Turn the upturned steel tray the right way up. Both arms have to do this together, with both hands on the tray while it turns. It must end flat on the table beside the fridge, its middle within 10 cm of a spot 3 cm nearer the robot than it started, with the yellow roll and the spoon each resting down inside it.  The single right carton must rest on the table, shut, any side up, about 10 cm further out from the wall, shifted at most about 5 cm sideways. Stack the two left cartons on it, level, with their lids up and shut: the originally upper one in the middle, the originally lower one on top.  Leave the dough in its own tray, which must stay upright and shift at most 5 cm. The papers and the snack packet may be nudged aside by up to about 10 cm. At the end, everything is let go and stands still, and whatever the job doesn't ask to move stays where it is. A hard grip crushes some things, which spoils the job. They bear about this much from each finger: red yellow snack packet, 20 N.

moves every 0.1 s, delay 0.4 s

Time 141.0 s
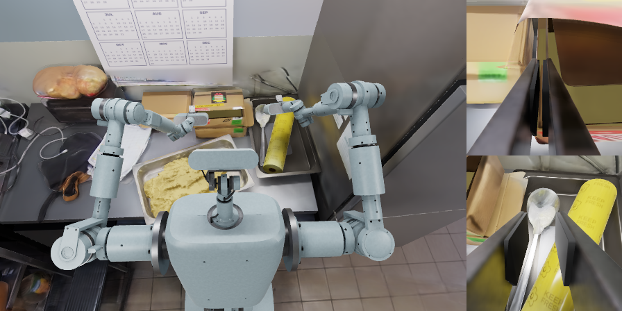C558 R554758481487576563598500519024e593632382 L452777488497565576600500503002e426655386

L500500500500500500528
L500500500500500501515
hold
hold
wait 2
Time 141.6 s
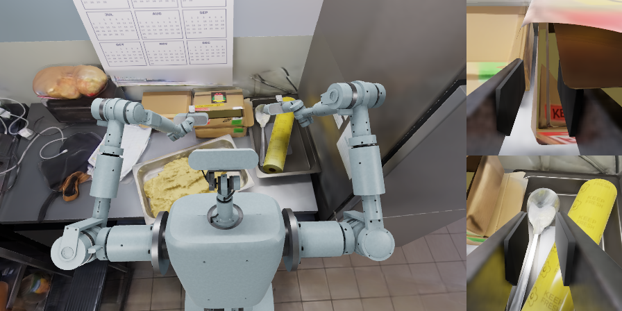C558 R554758481487576563598500519024e593632382 L452777488497564576600500504030e426654385

hold
L500487485
L500475469
L501468465e475467491
L501467464e471469491
L483470471
L464470480
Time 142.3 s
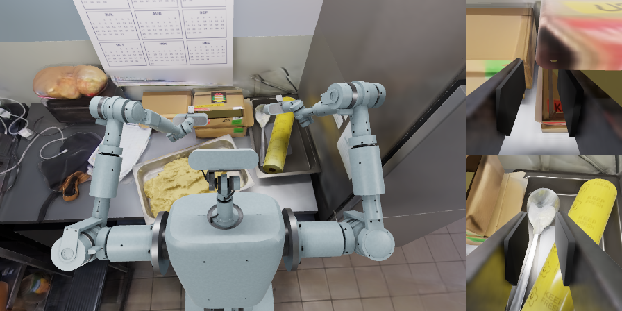C558 R554758481487576563598500519024e593632382 L452772482497565576600501504030e424649383

L476483490
L494495498e486499501
Le492503502
hold
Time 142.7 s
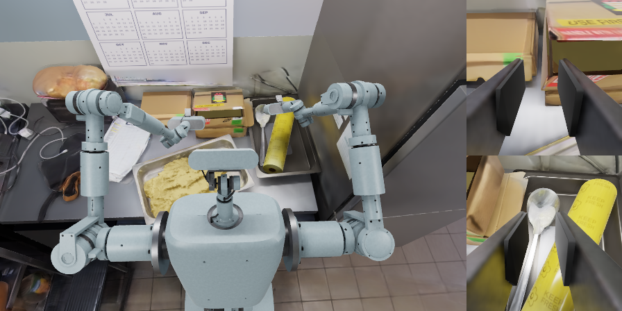C558 R554758481487576563598500519024e593632382 L446759469497565576600501504030e414637379

hold
hold
hold
hold
